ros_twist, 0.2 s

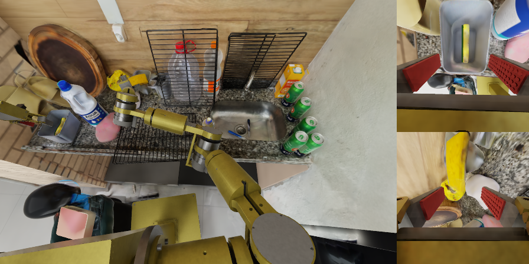R 718 6 310, 74 28 -62, -58 -21 -79, 67. L 566 407 299, 20 -2 -98, -12 -99 -1, 81. Base. Camera 94 -281 916, 46 -5 -88, -14 -99 -2

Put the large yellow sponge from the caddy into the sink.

right_twist: {linear: {x: 0.051, y: -0.019, z: -0.040}, angular: {x: 0.08, y: -0.44, z: -0.11}}
right_gripper: {position: 0.058}
left_twist: {linear: {x: 0.000, y: 0.000, z: 0.000}, angular: {x: 0.00, y: 0.00, z: 0.00}}
left_gripper: {position: 0.083}
cmd_vel: {linear: {x: 0.000, y: 0.000}, angular: {z: 0.00}}
